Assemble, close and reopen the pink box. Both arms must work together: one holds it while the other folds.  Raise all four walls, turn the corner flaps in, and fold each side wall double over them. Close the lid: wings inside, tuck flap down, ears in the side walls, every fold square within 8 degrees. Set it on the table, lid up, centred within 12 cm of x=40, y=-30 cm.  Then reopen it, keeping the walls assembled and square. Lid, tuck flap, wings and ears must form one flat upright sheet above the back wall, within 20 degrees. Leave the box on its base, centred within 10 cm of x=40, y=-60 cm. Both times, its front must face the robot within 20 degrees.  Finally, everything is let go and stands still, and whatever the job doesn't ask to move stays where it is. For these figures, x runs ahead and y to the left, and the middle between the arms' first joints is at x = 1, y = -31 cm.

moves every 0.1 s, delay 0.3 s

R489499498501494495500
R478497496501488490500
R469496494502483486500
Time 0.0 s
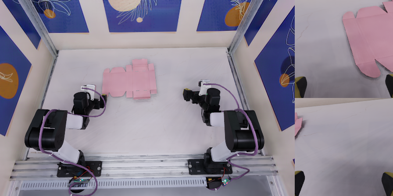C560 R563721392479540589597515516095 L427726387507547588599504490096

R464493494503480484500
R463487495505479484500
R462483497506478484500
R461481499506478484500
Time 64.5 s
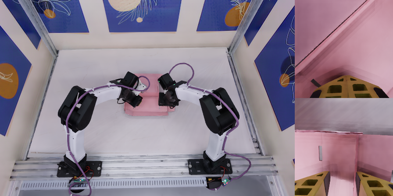C560 R524738377487596525599513501032 L487738379537591520572485433000

R497506507504502500500 L494508492496499503500
R497506507504502500500 L494508492496499503500
R497506507504502500500 L494508492496499503500
R497506507504502500500 L494508492496499503500
R497506507504502500500 L494508492496499503500
R497506507504502500500 L494508492496499503500
R497506507504502500500 L494508492496499503500
R497506507504502500500 L494508492496499503500
R497506507504502500500 L494508492496499503500
R497506507504502500500 L494508492496499503500
R497506507504502500500 L494508492496499503500
R496483507504502500500 L494508492496499503500
R495461508504502500500 L494508492496499503500
R496460511503495497500 L494508492496499503500
R497462514502487495500 L494508492496499503500
R500472512501481493500 L494508492496499503500
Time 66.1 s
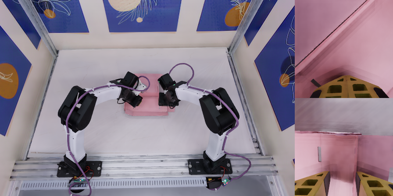C560 R524738377487596525599513501032 L487738379537591520572485433000

R503482508499477490500 L494508492496499503500
R506490506497476489500 L494508492496499503500
R506492506496474489500 L494508492496499503500
R506490507497474489500 L494508492496499503500
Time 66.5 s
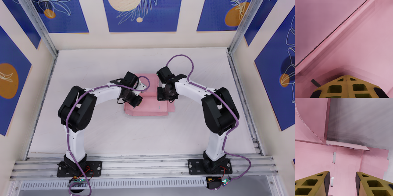C560 R522729382486595527599511513032 L487738379537591520572485433000

R505488508497473490500 L494508492496499503500
R504489507497473490500 L494508492496499503500
R505489507496474490500 L494508492496499503500
R505490506496474489500 L494508492496499503500
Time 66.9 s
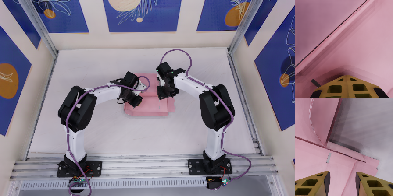C560 R523729384490597521593502535032 L487738379537591520572485433000

R506490506496474489500 L494508492496499503500
R507490506496473489500 L494508492496499503500
R509490506496474488500 L494508492496499503500
R509491503497481491500 L494508492496499503500
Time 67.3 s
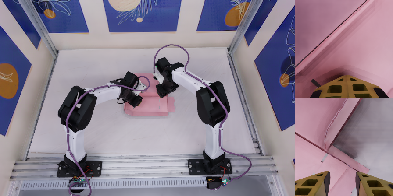C560 R523727388493599516582496558032 L487738379537591520572485433000

R509492500499488492500 L494508492496499503500
R509500498499494494500 L494508492496499503500
R507507500500497495500 L494508492496499503500
R506512501501499496500 L494508492496499503500
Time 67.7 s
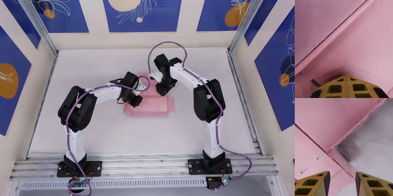C560 R523727389496599511566494575032 L487738379537591520572485433000

R507516501501500496500 L494508492496499503500
R506516503501500496500 L494508492496499503500
R504509507503500497500 L494508492496499503500
R503507508503500497500 L494508492496499503500
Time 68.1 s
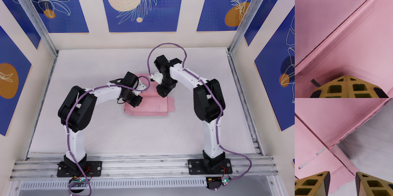C560 R524729388498600509563495577032 L487738379537591520572485433000

R503509506503500497500 L494508492496499503500
R503511504502500497500 L494508492496499503500
R503514503 L494508492496499503500
R504515500 L494508492496499503500
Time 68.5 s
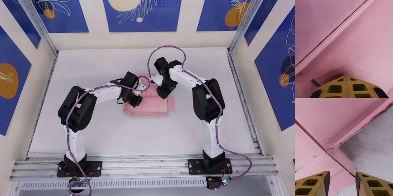C560 R524731388498600509563494578032 L487738379537591520572485433000

R503514498499500497500 L494508492496499503500
R503513495497500497500 L494508492496499503500
R504512493496500497500 L494508492496499503500
R504511493496500497500 L494508492496499503500
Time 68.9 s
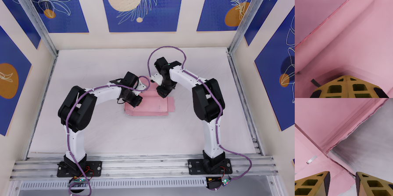C560 R524732391498599514563490577032 L487738379537591520572485433000

R504511492496500497500 L494508492496499503500
R504511492496500497500 L494508492496499503500
R504511492496500497500 L494508492496499503500
R504510491496500497500 L494508492496499503500
R504509490495500497500 L494508492496499503500
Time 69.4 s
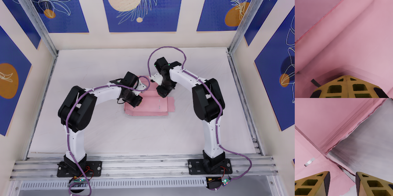C560 R524732392498599515563490577032 L487738379537591520572485433000

R504507490495500498500 L494508492496499503500
R502504490495500499500 L494508492496499503500
R500501489496499500500 L494508492496499503500
R500501490496499500500 L494508492496499503500
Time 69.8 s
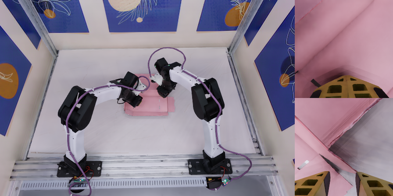C560 R526734392500599516564488576032 L487738379537591520572485433000

R500500490496499500500 L494508492496499503500
R497495501 L494508492496499503500
R493488513506500502500 L494508492496499503500
R493488515507500502500 L494508492496499503500
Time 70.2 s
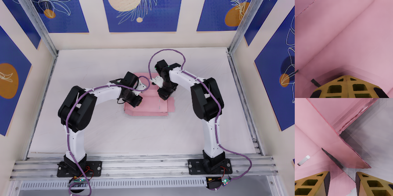C560 R527737388502600508563492577032 L487738379537591520572485433000

R493488515507500502500 L494508492496499503500
R494488515507500502500 L494508492496499503500
R496489514507501502500 L494508492496499503500
R493491503506508502500 L494508492496499503500
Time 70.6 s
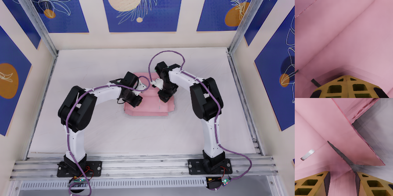C560 R527738386503600505563494578032 L487738379537591520572485433000

R490492494505513503500 L494508492496499503500
R490492492505513503500 L494508492496499503500
R492492492504517503500 L494508492496499503500
R493493496504521503500 L494508492496499503500
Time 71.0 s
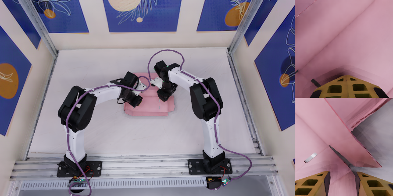C560 R525737387502600507564494576032 L487738379537591520572485433000

R493494497504525503500 L494508492496499503500
R492494496504526503500 L494508492496499503500
R491494498504528504495 L494508492496499503500
R492494500504529504495 L494508492496499503500
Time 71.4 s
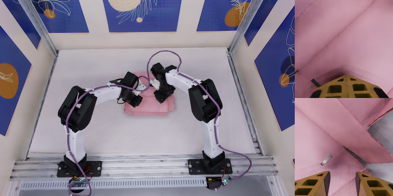C560 R522737383502600507575494566032 L487738379537591520572485433000

R496494503504523503500 L494508492496499503500
R495494504504523503494 L494508492496499503500
R493494506504523503495 L494508492496499503500
R493494506504520503500 L494508492496499503500
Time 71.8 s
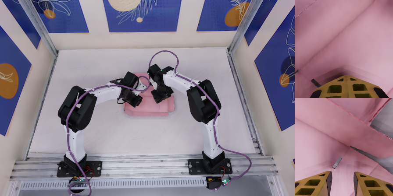C560 R519737381501600507588496547028 L487738379537591520572485433000

R494494508504521503494 L494508492496499503500
R497497507503523503495 L494508492496499503500
R499498507503525503494 L494508492496499503500
R499499507503526502494 L494508492496499503500
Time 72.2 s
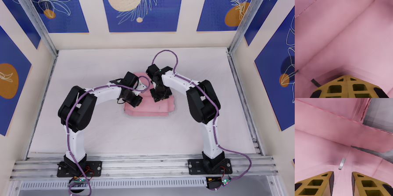C560 R517736382500600508595497530022 L487738379537591520572485433000

R500499506502520502494 L494508492496499503500
R500499506502514501495 L494508492496499503500
R501501505502508500500 L494508492496499503500
R501501504502505499500 L494508492496499503500
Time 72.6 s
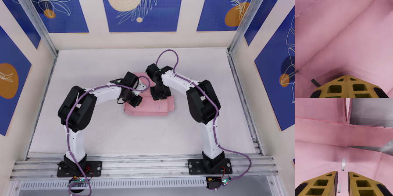C560 R516735382500600509600499509013 L487738379537591520572485433000

R501502504502503499500 L494508492496499503500
R501502504502503499500 L494508492496499503500
R501502504 L494508492496499503500
R501502504 L494508492496499503500
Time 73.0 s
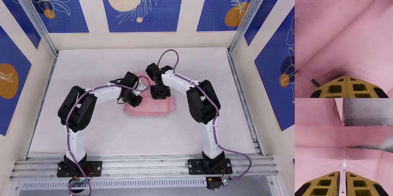C560 R516734383500600509600500502009 L487738379537591520572485433000

R501502503 L493508492496499503500
R501502502 L494508492496499503500
R501502501 L494508492496499503500
L494508492496499503500
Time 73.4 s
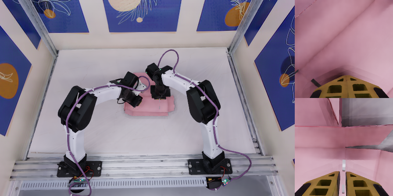C560 R516734383500599510600500500009 L487738379537591520572485433000

L494508492496499503500
L494508492496499503500
L494508492496499503500
L494508492496499503500
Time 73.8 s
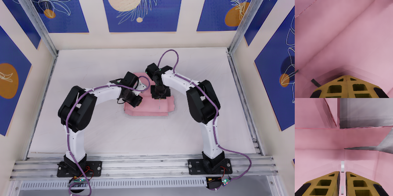C560 R517735383501599511600499500009 L487738379537591520572485433000

R500481499499499500511 L494508492496499503500
R500461499499499500511 L494508492496499503500
R500462500500499500507 L494508492496499503500
R504474494 L494508492496499503500
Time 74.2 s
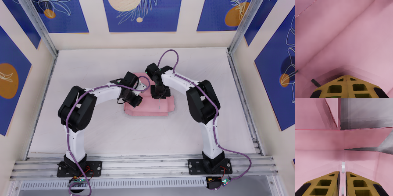C560 R516735384501599511600499500011 L487738379537591520572485433000

R514490492495499505505 L494508492496499503500
R520492498495499512505 L494508492496499503500
R522492504495499520508 L494508492496499503500
R522488511497499525506 L494508492496499503500
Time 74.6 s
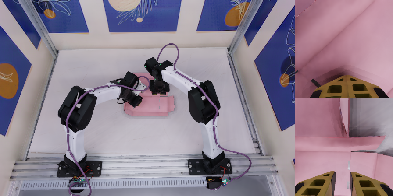C560 R514727387499599514600501500020 L487738379537591520572485433000

R514484515501497529508 L494508492496499503500
R506483514502495531505 L493508492496499503500
R504483513502495531508 L494508492496499503500
R504482515503495532506 L494508492496499503500
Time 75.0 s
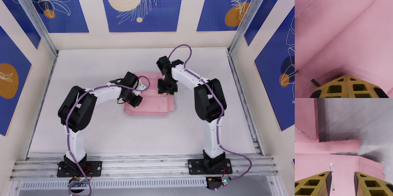C560 R524730389488599507599513495030 L487738379537591520572485433000

R505482515503495532508 L494508492496499503500
R505484513503494532505 L494508492496499503500
R499486507502494525500 L494508492496499503500
R490497501501494517500 L494508492496499503500
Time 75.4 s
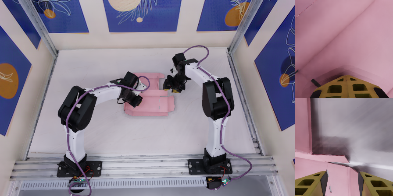C560 R530730394464593507593536493040 L487738379537591520572485433000

R485506497500494512500 L494508492496499503500
R483509496501495509500 L494508492496499503500
R486507495500495508500 L494508492496499503500
R488506495500496507500 L494508492496499503500
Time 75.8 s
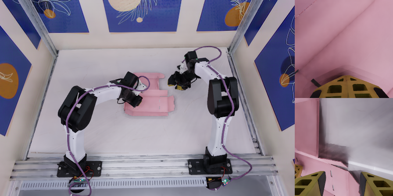C560 R533728398448585509585552493043 L487738379537591520572485433000

R489505497500497507500 L493508492496499503500
R489506496500497506500 L494508492496499503500
R488507495500497506500 L494508492496499503500
R488508494499497506500 L494508492496499503500
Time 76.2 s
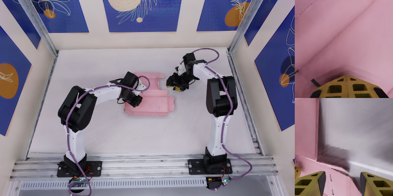C560 R531731399447584508584554495043 L487738379537591520572485433000

R489507495499497506500 L494508492496499503500
R491504495499498506500 L494508492496499503500
R492501495499498506500 L494508492496499503500
R492499494499498506500 L493508492496499503500
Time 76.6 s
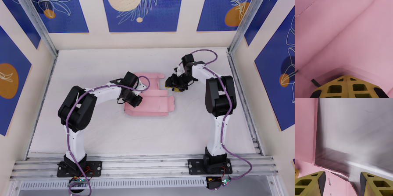C560 R530733399446584508584554496043 L487738379537591520572485433000

R492498494499498506500 L494508492496499503500
R493499494499498506500 L494508492496499503500
R494498494499498505500 L494508492496499503500
R495497497499499504500 L493508492496499503500
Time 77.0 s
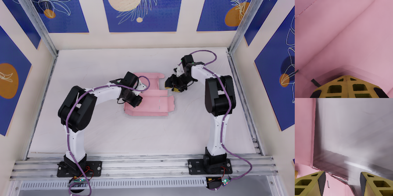C560 R530734399446584508584554497043 L487738379537591520572485433000

R497497499 L494508492496499503500
R499497500 L494508492496499503500
L494508492496499503500
L494508492496499503500
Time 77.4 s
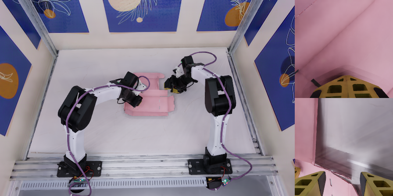C560 R528734397442581506581558497043 L487738379537591520572485433000

L494508492496499503500
L494508492496499503500
R495500501501500499500 L494508492496499503500
R489500501502501499500 L493508492496499503500
R484500501503502499500 L494508492496499503500
R481501501503503499500 L494508492496499503500
R488494500503504499500 L494508492496499503500
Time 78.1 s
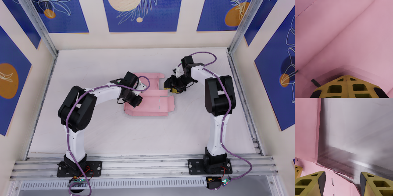C560 R527734397441581506581559497043 L487738379537591520572485433000

R494486501503504499500 L494508492496499503500
R493479495503503500500 L493508492496499503500
R491474490503502500500 L494508492496499503500
R488474489503501497500 L494508492496499503500
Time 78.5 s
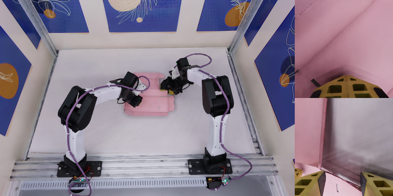C560 R522736396442581507581559497043 L487738379537591520572485433000

R488477492503502494500 L494508492496499503500
R492483494502503492500 L494508492496499503500
R498488496502503492500 L494508492496499503500
R501489499502504490500 L494508492496499503500
